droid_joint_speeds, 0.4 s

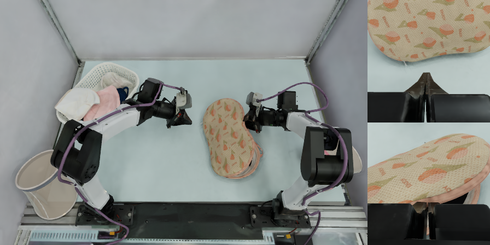R joints -4 95 50 -16 -64 -56, 336 -187 96, 27 88 -39, 95 -31 -3, 0. L joints -28 98 64 -9 52 38, 315 9 144, 4 -90 -43, -100 -4 -1, 0. Camera -174 1 963, 51 3 -86, 2 -100 -2

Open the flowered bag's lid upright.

[0.17, -0.18, 0.03, 0.05, 0.10, 0.29, 1.00, -0.05, 0.22, 0.50, -0.20, 0.13, -0.05, 1.00]
